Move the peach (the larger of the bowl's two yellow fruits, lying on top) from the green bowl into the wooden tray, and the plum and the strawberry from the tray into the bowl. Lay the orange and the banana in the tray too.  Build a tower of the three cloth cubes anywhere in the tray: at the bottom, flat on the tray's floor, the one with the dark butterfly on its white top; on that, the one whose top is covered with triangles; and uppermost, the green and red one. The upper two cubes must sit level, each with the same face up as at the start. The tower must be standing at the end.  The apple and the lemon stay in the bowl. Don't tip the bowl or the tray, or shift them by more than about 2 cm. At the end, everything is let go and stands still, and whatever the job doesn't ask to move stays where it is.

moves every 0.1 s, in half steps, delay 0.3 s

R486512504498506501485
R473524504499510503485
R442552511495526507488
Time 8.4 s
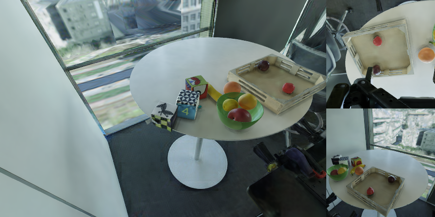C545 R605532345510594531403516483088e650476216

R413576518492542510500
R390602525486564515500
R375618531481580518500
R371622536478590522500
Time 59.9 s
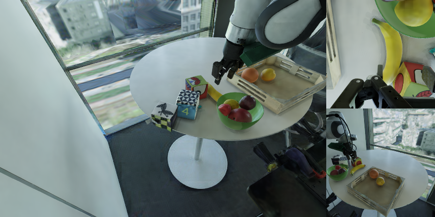C545 R549596377492599513412500452062e619459305

hold
R503498498
R503498498
R503498498
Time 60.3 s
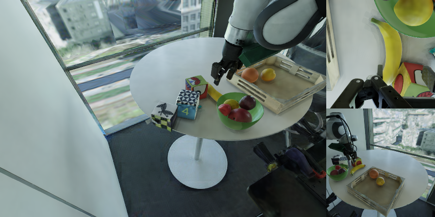C545 R548597377492599513412499452062e619460307

R503498498
R503498498
R503498498
R500514507
R495530515502502499500
R491568519
R483602522
R477614520499504505500
R474616520497504506500
R476594519497504506500
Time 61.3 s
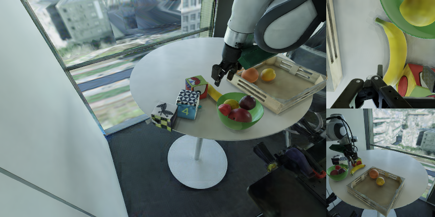C545 R550602379495599515412503452062e617462311

R477574516499502505500
R480550514
R484536509
R487522505
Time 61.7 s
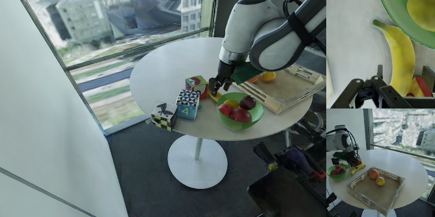C545 R549616381495599513412502453062e613469320

R489514504
R488508503
R489506504
R489506502
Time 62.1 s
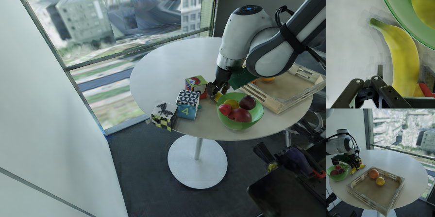C545 R548620381495599513412502453062e611472323

R490506503
R492506502500502504460
R496506500499500503460
R496504500499500503460
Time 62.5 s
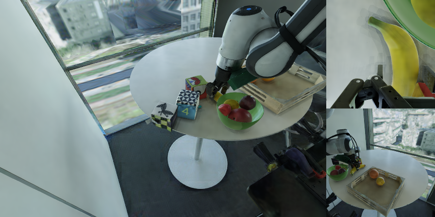C545 R547620381494599513412501453062e611472323

R498502501500500500460
R500500500500500500462
R502500499500500500467
R502500499500500500467
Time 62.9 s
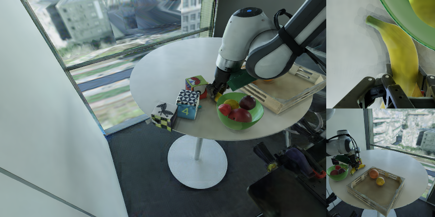C545 R547621382493599513411500454033e611473324

R504482500500500500467
R509464499
R530426503
R552392506
R605380513
R650382514
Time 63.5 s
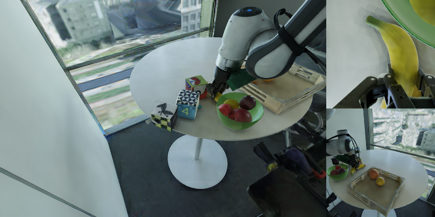C545 R546619382492599513411499454033e613471322

R685406512499496494490
R700428508499496494490
R700448506499496494490
R695458504499494494490
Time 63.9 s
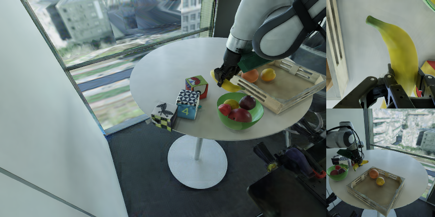C545 R560604390490599514411498455033e622464316

R689462506497494495490
R682464507498494497490
R680466511498494497490
R678470512498494497490
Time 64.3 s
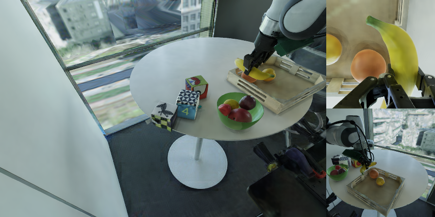C545 R589599396492599514410499456033e630459307

R671494518498494497490
R663516525496494498490
R623558528497494499490
R585594531497494502490
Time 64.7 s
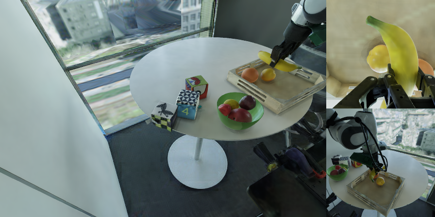C545 R617596401493599515410500455033e636458305

R540610530498494504490
R511612526498494504490
R494590522499494503490
R489568520
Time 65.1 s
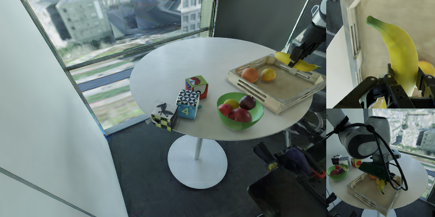C545 R635604404494599514410501456033e642461311

R490542515
R493526508
R497512506
R498502504
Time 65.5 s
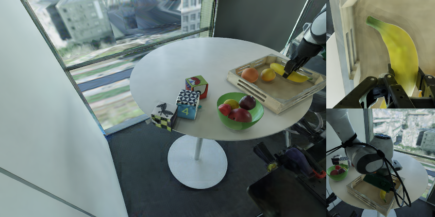C545 R634618406493599513411499453033e646468321

R499498503
R499496503
R499496503
R499496503
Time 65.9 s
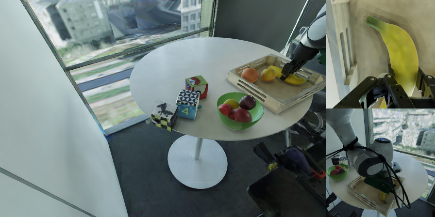C545 R634620406493599513412499453033e646470323

R499496503500500500516
R500496500500500500516
R500498500500500500516
R501498497500500500509
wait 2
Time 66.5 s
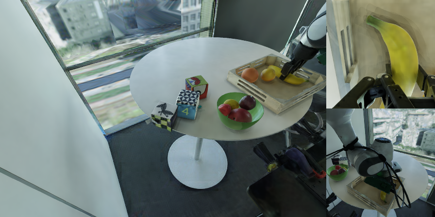C545 R634619407493599513412500453049e646470323

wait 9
R501480495
R502460492
R498428485
R492402475
R453398456497494499539
R413402438496488498539
